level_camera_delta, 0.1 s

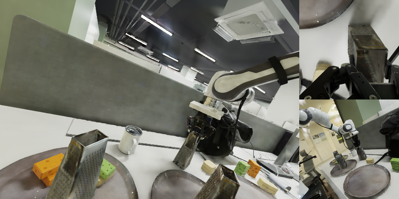R 315 193 561, 1 100 0, -76 0 65, 46. Camera 346, 6 16 99, 93 -36 0

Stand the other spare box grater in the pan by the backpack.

R500486499499500500459
